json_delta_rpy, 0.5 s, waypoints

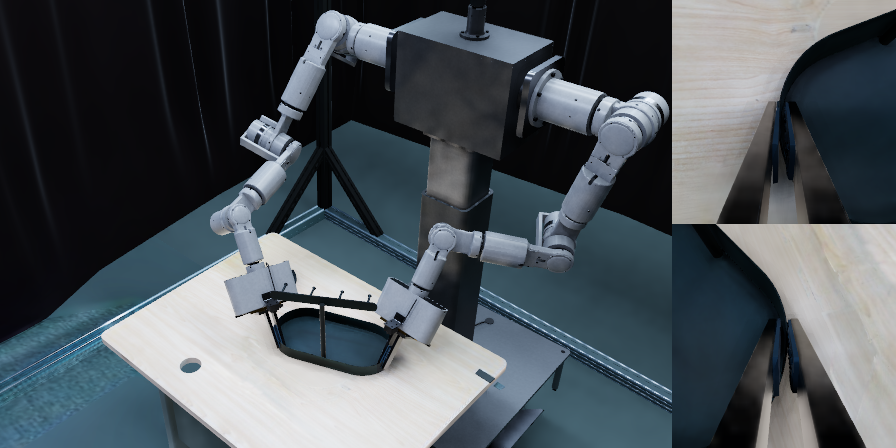R 535 -125 22, 20 58 -79, 94 -34 -1, 5. L 422 106 22, 57 -5 -82, -7 -100 1, 3. Base. Camera 1442 862 1276, -62 -55 -56, -66 75 0

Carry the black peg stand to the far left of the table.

{"right": {"position": {"x": -1.6, "y": 1.1, "z": 21.4}, "rotation": {"roll": 0.0, "pitch": -0.5, "yaw": 0.6}, "grip": 0.00}, "left": {"position": {"x": -1.5, "y": 1.1, "z": 21.3}, "rotation": {"roll": 0.4, "pitch": -0.4, "yaw": 0.1}, "grip": 0.00}}
